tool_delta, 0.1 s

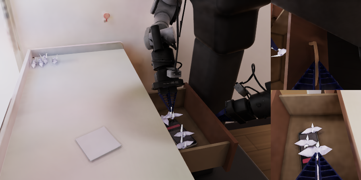R 135 543 726, 17 70 -70, -97 -1 -24, 5. L 304 586 721, -68 61 42, 72 67 18, 9. Camera 516, 0 53 85, 100 0 0

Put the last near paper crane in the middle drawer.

R476498520500499501498 L500500500500500500491
